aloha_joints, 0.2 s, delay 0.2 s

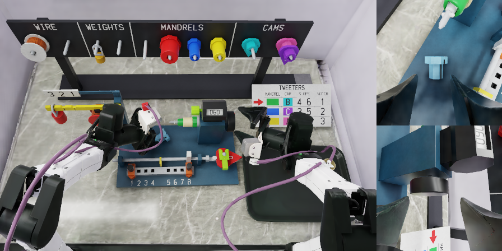R joints -1 92 41 21 -60 -91, 399 -183 145, 44 87 -24, 48 0 87, 85. L joints -19 103 54 11 35 24, 393 83 79, 43 -75 -50, -87 -49 -2, 54. Camera -24 5 951, 46 -3 -89, -2 -100 3
[-0.325, 1.793, 0.950, 0.192, 0.605, 0.426, 0.63, -0.019, 1.604, 0.720, 0.360, -1.053, -1.584, 1.00]

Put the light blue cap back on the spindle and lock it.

[-0.357, 1.925, 0.951, 0.327, 0.587, 0.401, 0.63, 0.060, 1.698, 0.720, 0.518, -0.991, -1.508, 1.00]
